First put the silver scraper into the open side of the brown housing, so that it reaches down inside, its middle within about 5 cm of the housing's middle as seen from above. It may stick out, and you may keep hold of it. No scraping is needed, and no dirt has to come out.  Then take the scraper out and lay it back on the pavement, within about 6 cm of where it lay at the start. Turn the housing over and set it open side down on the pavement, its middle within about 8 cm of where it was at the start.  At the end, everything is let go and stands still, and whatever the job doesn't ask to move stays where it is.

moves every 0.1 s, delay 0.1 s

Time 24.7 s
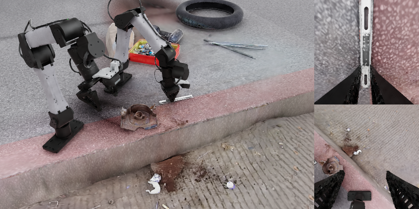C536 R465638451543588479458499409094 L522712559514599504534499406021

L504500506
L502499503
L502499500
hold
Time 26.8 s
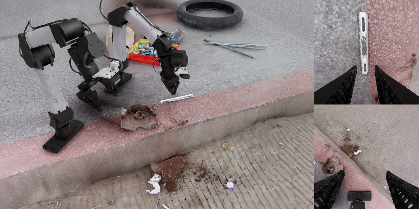C536 R465638451543588479458499409094 L521701561517598490530485406043

L475487479469512504500
L479483475467513501505
L480482474466513500500
L479481474466513499500
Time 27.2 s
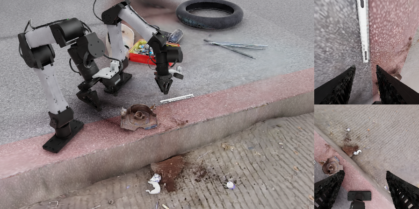C536 R465638451543588479458499409094 L512701561508594467525466410049

L480480474465513499500
L480478474465513499505
L480476474464513498505
L480475475464513498506
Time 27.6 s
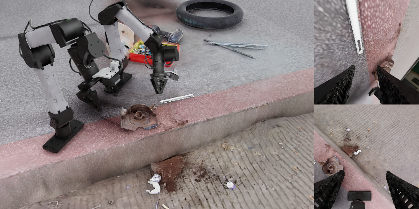C536 R465638451543588479458499409094 L506701558502582443520444420053

L479474476464513497500
L480472476464513497500
L479472477463513497500
L479473479463512498505
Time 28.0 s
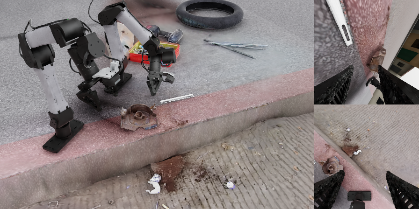C536 R465638451543588479458499409094 L500698554495564423515424436057

L478475481464512499505
L480480481468510499500
L484483480471508498500
L490484484477506498500
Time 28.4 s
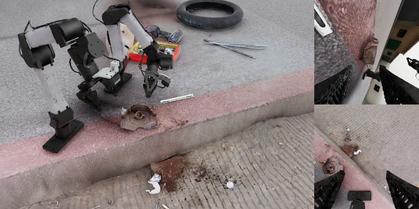C536 R465638451543588479458499409094 L493697551487543410512411456062

L496487485483504497500
L498489486486504497500
L496492486489503499500
L496493487490502501500
